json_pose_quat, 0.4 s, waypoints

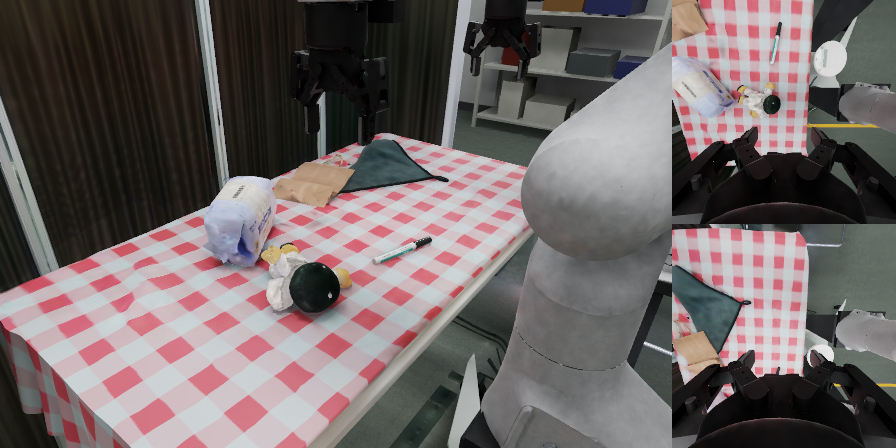R 322 -255 308, -3 -2 -100, -100 -1 3, 85. L 325 244 306, -3 1 -100, -100 1 3, 82. Camera -57 703 493, 57 -67 -47, -77 -64 0
{"right": {"position": [0.322, -0.255, 0.308], "rotation": [0.017, 0.712, -0.702, -0.005], "gripper": 0.085}, "left": {"position": [0.325, 0.244, 0.306], "rotation": [0.006, 0.702, -0.712, -0.016], "gripper": 0.082}}

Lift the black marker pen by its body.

{"left": {"position": [0.337, 0.165, 0.232], "rotation": [0.003, 0.672, -0.740, -0.009], "gripper": 0.065}}
